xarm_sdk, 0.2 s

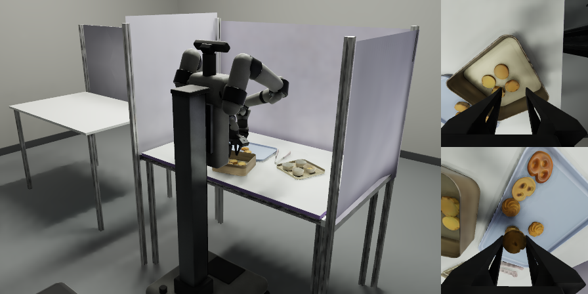R 412 94 73, 2 1 -100, 79 61 2, 40. L 202 -1 86, -1 0 -100, -95 32 1, 44. Base. Camera -1314 -1147 819, 73 59 -34, 63 -78 0
right.set_servo_cartesian([411.9, 93.6, 73.4, 179.0, 0.3, 127.4])
right.set_gripper_position(377)
left.set_servo_cartesian([202.3, -1.5, 86.4, 179.6, 0.0, -108.4])
left.set_gripper_position(415)
base.move(0.0, 0.0, 0.0)

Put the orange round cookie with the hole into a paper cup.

right.set_servo_cartesian([410.3, 91.1, 72.9, 179.6, 0.2, 127.1])
right.set_gripper_position(356)
left.set_gripper_position(428)
